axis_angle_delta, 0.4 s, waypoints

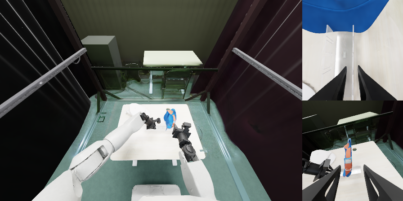R 490 -145 276, 94 -3 -34, -11 -97 -20, 53. L 585 17 71, 0 -54 -84, -100 2 -1, 26. Base. Camera 158 59 912, 68 -1 -74, -1 -100 0

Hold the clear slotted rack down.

right position: 1.1 0.0 -0.1; gripper: 5.4
left position: -0.6 -1.8 -1.8; rotation: 0.37 0.45 -0.81 0.6; gripper: 0.9
base: 0.0 0.0 0.0
